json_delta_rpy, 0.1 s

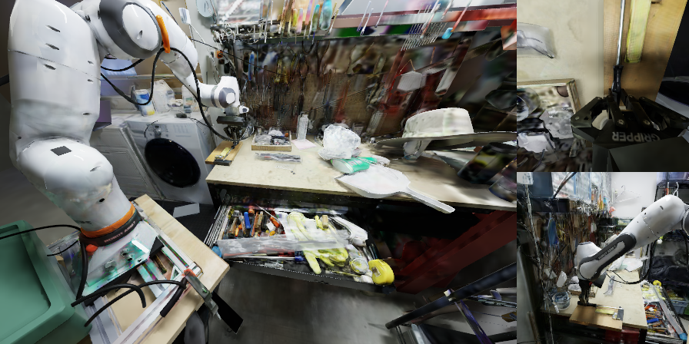R 646 112 41, 1 2 -100, -42 91 1, 25. Camera 30 -523 442, 64 49 -59, 59 -81 -2

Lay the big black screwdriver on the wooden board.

{"arm": {"position": {"x": 0.1, "y": -0.1, "z": 0.4}, "grip": 0.00}}
